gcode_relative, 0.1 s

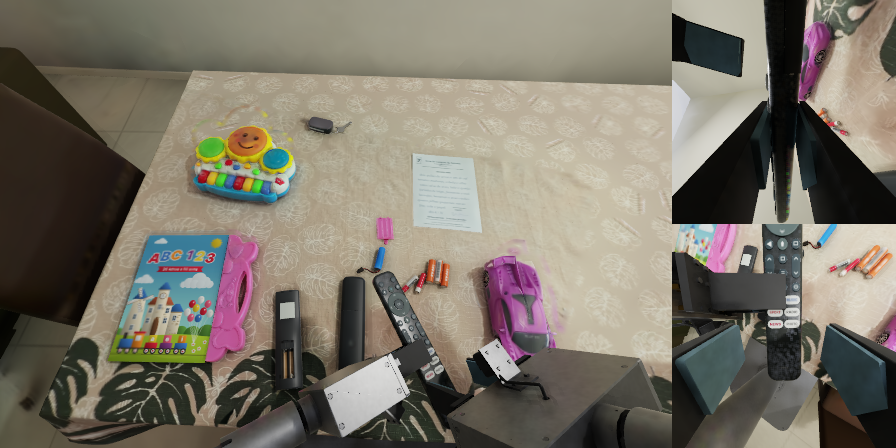R 384 -79 202, 21 37 -90, 43 -87 -26, 58. L 420 -38 162, 44 -86 -25, -2 27 -96, 16. Camera 374 65 608, 48 1 -88, 2 -100 0

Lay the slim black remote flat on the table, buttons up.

T1 G91 G1 X0.9 Y-0.1 Z1.6 A0.0 B0.0 C0.0 S58.9
T2 G91 G1 X0.0 Y0.0 Z0.0 A0.0 B0.0 C0.0 S0.0
